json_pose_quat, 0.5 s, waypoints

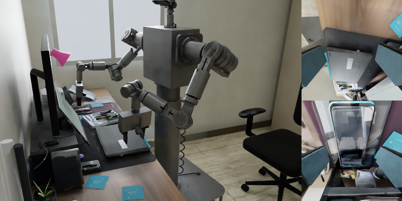R 354 -676 69, 11 -2 -99, 24 97 0, 82. L 330 171 151, -1 -17 -99, 100 1 -1, 82. Base. Camera 856 1205 766, -48 -81 -34, -86 52 0
{"right": {"position": [0.354, -0.676, 0.069], "rotation": [0.054, 0.121, 0.991, -0.005], "gripper": 0.082}, "left": {"position": [0.330, 0.171, 0.151], "rotation": [0.057, 0.702, 0.707, -0.065], "gripper": 0.082}, "base": [0.000, 0.000, 0.000]}

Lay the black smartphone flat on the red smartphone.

{"right": {"position": [0.310, -0.670, 0.101], "rotation": [0.052, 0.125, 0.991, -0.007]}, "left": {"rotation": [0.057, 0.701, 0.708, -0.065]}, "base": [0.000, 0.000, -0.002]}
